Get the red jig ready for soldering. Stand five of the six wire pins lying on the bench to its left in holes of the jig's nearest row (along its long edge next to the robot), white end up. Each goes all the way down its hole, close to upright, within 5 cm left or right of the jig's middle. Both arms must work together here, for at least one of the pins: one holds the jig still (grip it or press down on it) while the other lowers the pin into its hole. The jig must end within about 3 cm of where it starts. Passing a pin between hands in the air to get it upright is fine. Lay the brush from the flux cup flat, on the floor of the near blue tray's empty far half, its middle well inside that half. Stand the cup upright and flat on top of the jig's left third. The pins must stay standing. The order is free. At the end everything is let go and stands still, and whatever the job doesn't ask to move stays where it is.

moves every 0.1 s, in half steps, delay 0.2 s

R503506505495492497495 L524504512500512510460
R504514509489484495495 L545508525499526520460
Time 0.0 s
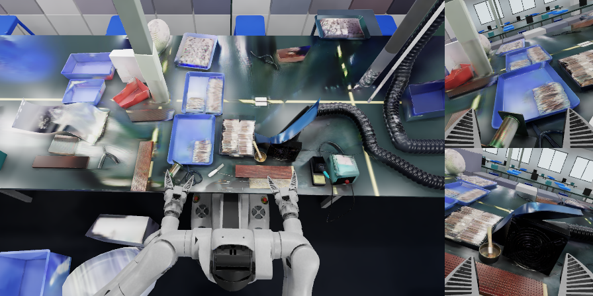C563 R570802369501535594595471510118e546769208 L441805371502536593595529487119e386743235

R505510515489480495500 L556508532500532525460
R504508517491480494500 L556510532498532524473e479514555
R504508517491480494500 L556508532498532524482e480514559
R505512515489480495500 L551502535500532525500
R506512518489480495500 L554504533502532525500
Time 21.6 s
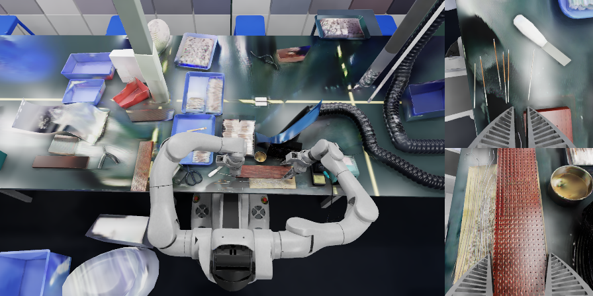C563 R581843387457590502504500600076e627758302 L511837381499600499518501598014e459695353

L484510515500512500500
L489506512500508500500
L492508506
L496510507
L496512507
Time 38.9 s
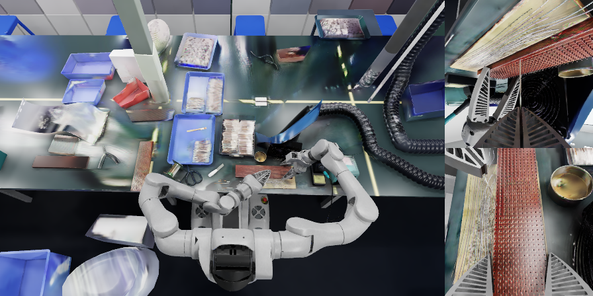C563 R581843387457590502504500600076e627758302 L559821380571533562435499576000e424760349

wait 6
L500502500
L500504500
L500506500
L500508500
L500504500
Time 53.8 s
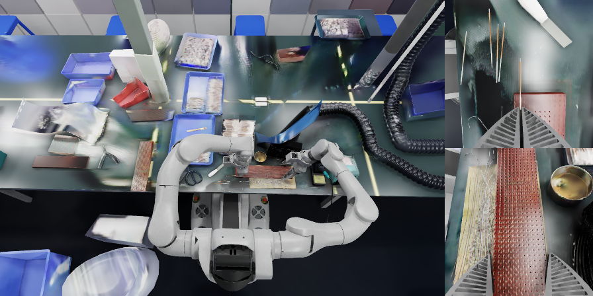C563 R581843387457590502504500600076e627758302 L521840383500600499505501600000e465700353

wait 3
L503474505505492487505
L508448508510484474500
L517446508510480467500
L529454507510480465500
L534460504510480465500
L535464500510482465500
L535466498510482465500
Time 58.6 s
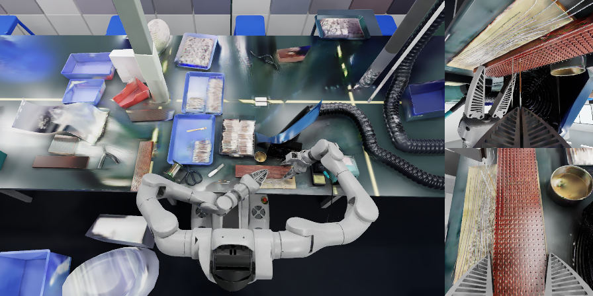C563 R581843387457590502504500600076e627758302 L555820381570533563433499574000e421759348

L501502496
hold
hold
hold
hold
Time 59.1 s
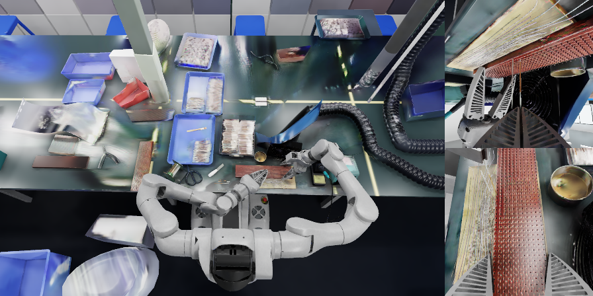C563 R581843387457590502504500600076e627758302 L555821380570533563433499574000e421759348

hold
hold
L502502499
L502502499
L500502500
hold
L498502501
L500502500
L500504500
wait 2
L500502500
L500504500
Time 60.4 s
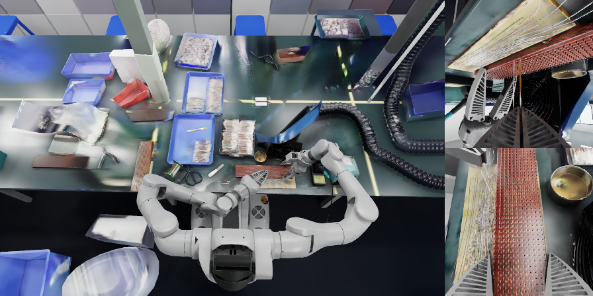C563 R581843387457590502504500600076e627758302 L555821380570533563433499574000e421760348

L500504500
L500504500
hold
hold
hold
hold
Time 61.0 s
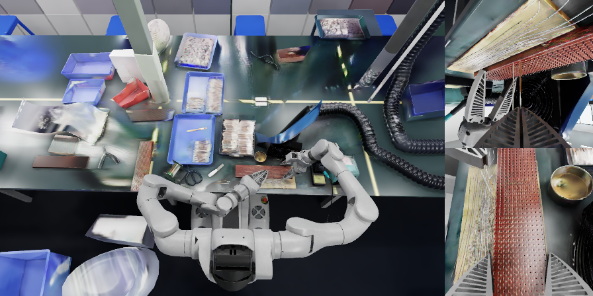C563 R581843387457590502504500600076e627758302 L555822380570533563433499574000e421760348

L500502500
L500506500
L500506500
L500506500
hold
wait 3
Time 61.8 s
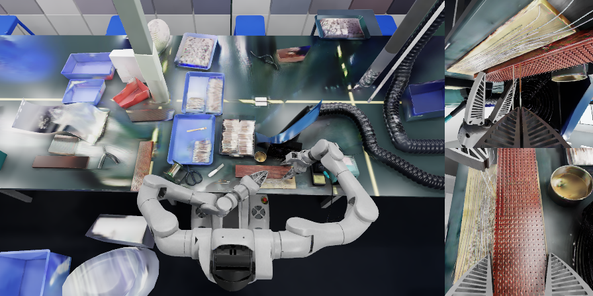C563 R581843387457590502504500600076e627758302 L555823380570533563433499574000e422761347

hold
hold
L500502500
hold
L500502500500500498514
L500500500500500498508
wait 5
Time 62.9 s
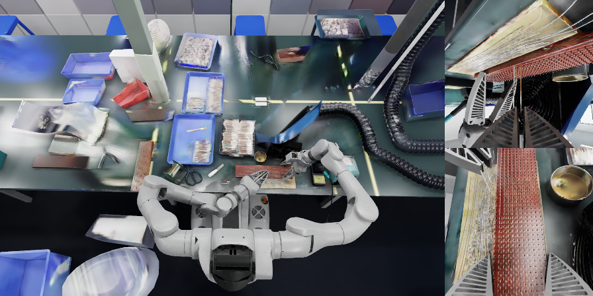C563 R581843387457590502504500600076e627758302 L555823380570532563433500574006e421761347

L493496494
L487490487
L483484484
L481484485
L470494487497508514506
L460500488494516527506
L454496495495520532500
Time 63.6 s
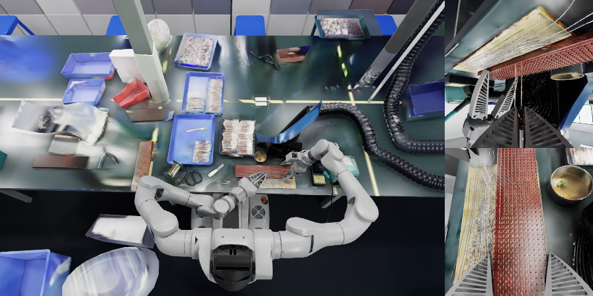C563 R581843387457590502504500600076e627758302 L551822376571536561435499576008e417756346

L453494497495520530500
L453494499495520530500e462412495
L453496497495520532500
L451496497495520532500
L455492498497520532500
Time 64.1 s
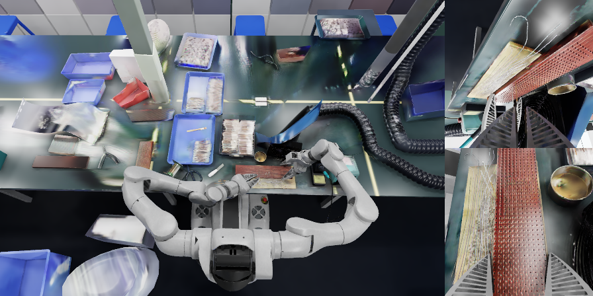C563 R581843387457590502504500600076e627758302 L540823372567559544451490587011e408735348

L455494498497520532500
L456496496495522532500
L453500499495522532500
L453500499495520532500e519446505
L454504495495520532500e527456508
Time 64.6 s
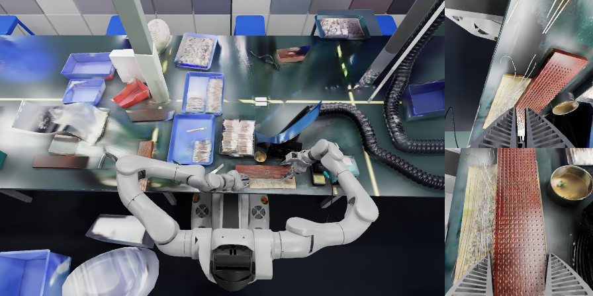C563 R581843387457590502504500600076e627758302 L528824369555579527472486595011e409716348

L451514491493520531500
L453514491493520531500
L452514493495520532500
L453516491495522532500
L452520493495522532500
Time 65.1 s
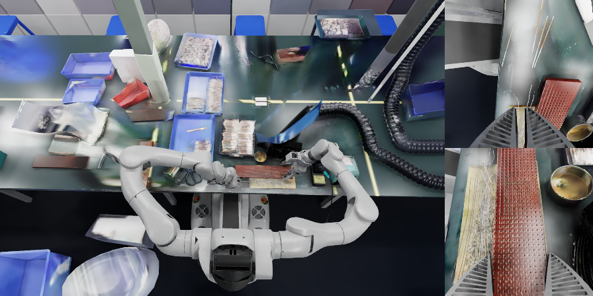C563 R581843387457590502504500600076e627758302 L517827367535593513493489599011e418705351

L450524494494520534500
L448524492492520533500
L451524491493522531500
L457522492493520529500
L474512496497512520500e564470499
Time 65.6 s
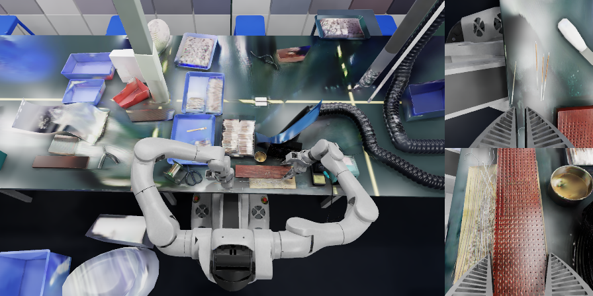C563 R581843387457590502504500600076e627758302 L505833363510599501514497599011e432699354

L485516503500506510500e544476496
L493516503
L493518503501502502500
L496512501e519494498
L498512501e519492498
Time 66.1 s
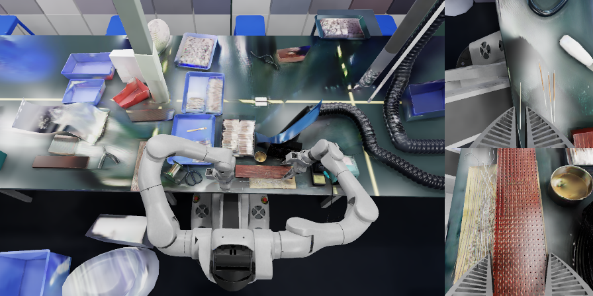C563 R581843387457590502504500600076e627758302 L500838362500600499520501598011e442696355

L503508503
L501510502
L500512500
L500512500
L500512502
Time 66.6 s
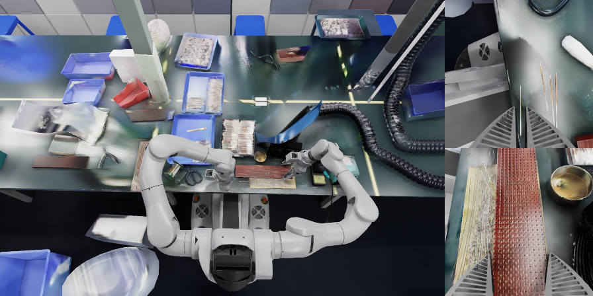C563 R581843387457590502504500600076e627758302 L499841362500600499520501598011e444696355

L500510502
L501506502e510498500
L501504502e511496498
L503498503
hold
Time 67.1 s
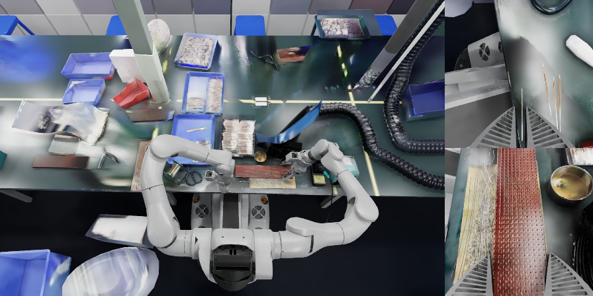C563 R581843387457590502504500600076e627758302 L499843362500600499520501598011e445697355

hold
hold
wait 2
L501504502
L501510502
L502512500
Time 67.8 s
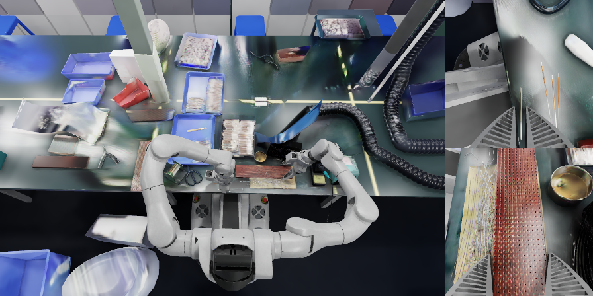C563 R581843387457590502504500600076e627758302 L499843363500600500520500598011e446697355

L502508500
L501506502
L500508502
L500508502
L500506502
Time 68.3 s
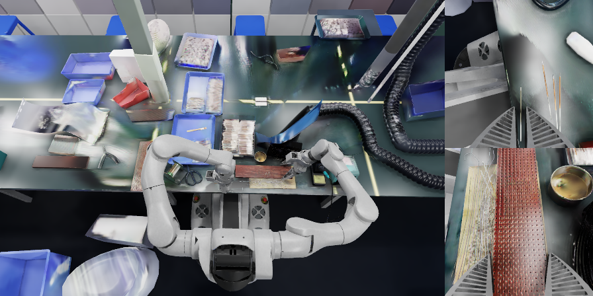C563 R581843387457590502504500600076e627758302 L500845363500600499520501598011e446698356

L501504504
L499504504
hold
hold
hold
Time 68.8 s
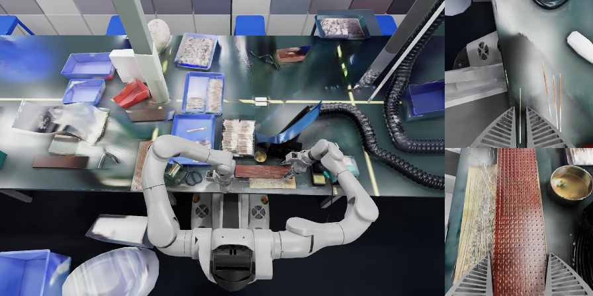C563 R581843387457590502504500600076e627758302 L500846363500600500520501598011e447699356

hold
hold
L500502500500502500495
L500502498500502500495
L500500500500500500495
hold
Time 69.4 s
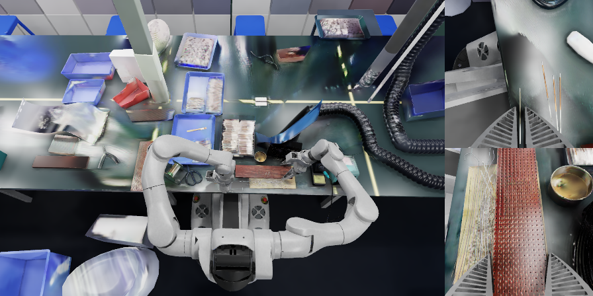C563 R581843387457590502504500600076e627758302 L500846363500600500521500598002e447699356

hold
L500500498
hold
L499500498
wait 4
L500492498
L500482500
L500468502
L500462502
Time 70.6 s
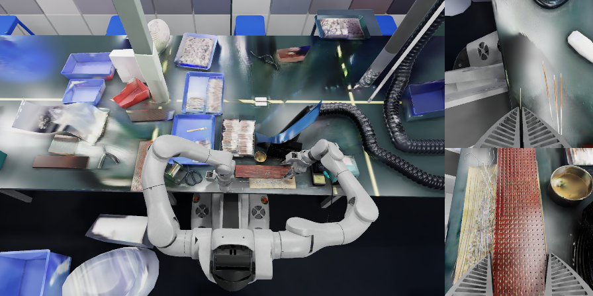C563 R581843387457590502504500600076e627758302 L500845362500600499520501598000e446698355

L499474504
L499490504
L500496502
hold
hold
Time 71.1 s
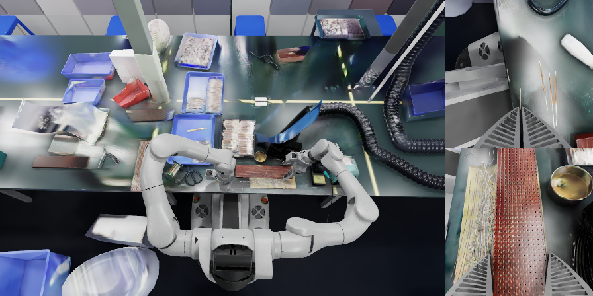C563 R581843387457590502504500600076e627758302 L500840363500600499520501598000e446695354

L507498516500498500500
L516498530500494500500
L523498544502492500500
L523500542502494500500
L521502542502494500500
L521502542500494500500
L523500542500492500500
